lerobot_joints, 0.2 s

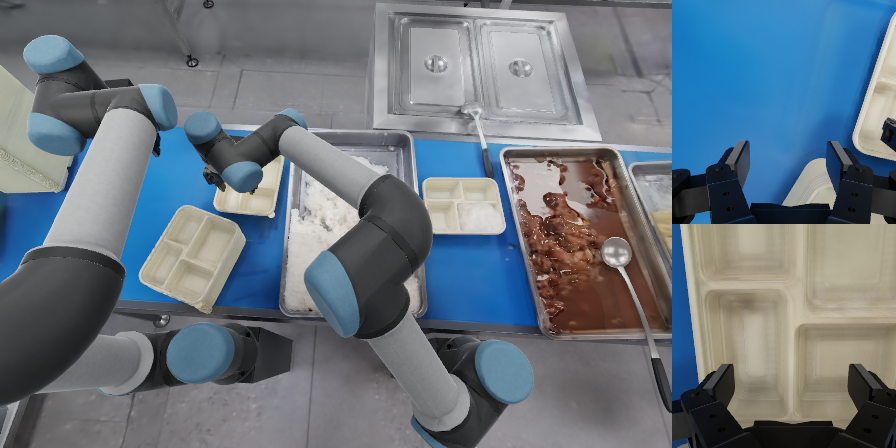R joints -134 -42 62 -110 -90 49, 449 347 73, 0 0 -100, -5 -100 0, 77. L joints -168 -88 104 -106 -90 1, 453 540 242, 0 0 -100, 18 -98 0, 53. Camera 6 37 944, 37 1 -93, 6 -100 1
{"right_j1.pos": -134.2, "right_j2.pos": -41.9, "right_j3.pos": 62.0, "right_j4.pos": -110.0, "right_j5.pos": -90.0, "right_j6.pos": 48.8, "right_grip.pos": 91, "left_j1.pos": -168.4, "left_j2.pos": -88.5, "left_j3.pos": 104.0, "left_j4.pos": -105.7, "left_j5.pos": -90.0, "left_j6.pos": 1.4, "left_grip.pos": 62}

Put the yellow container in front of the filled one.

{"right_j1.pos": -134.3, "right_j2.pos": -40.7, "right_j3.pos": 63.6, "right_j4.pos": -112.8, "right_j5.pos": -90.0, "right_j6.pos": 49.1, "right_grip.pos": 53, "left_j1.pos": -168.4, "left_j2.pos": -88.5, "left_j3.pos": 104.0, "left_j4.pos": -105.7, "left_j5.pos": -90.0, "left_j6.pos": 1.4, "left_grip.pos": 62}
